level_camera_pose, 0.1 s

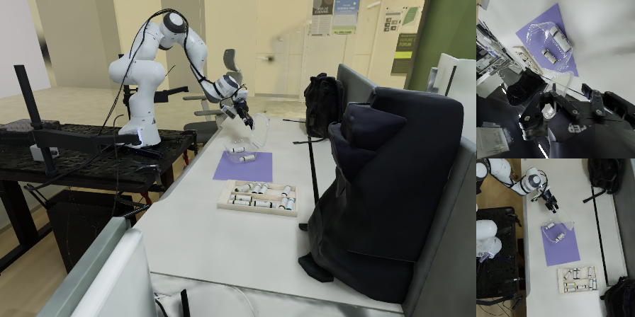R 65 446 1420, 33 55 -77, 49 59 64, 62. Camera 570, 0 41 91, 100 0 0
R516612605533555423549559564062

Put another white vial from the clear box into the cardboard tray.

R506612606532562429538561570057
